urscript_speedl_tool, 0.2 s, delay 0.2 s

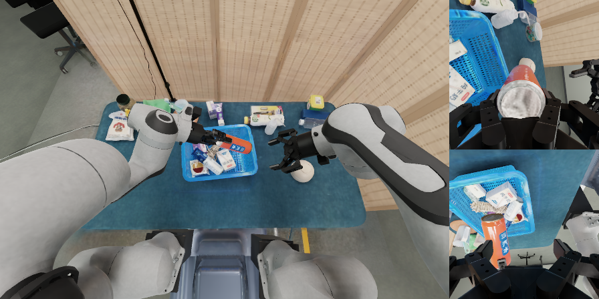R 169 571 215, -69 72 0, -5 -6 -100, 85. L 2 611 285, 83 55 -1, 54 -82 -18, 53. Camera 871, 1 92 38, 100 -1 0

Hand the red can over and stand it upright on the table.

speedl(in_tool([-0.036, -0.050, 0.091, -0.05, -0.83, -0.01]), a=5) # right
rq_move(0) # right
speedl(in_tool([-0.044, 0.005, -0.069, -0.82, 0.12, 0.02]), a=5) # left
rq_move(96) # left
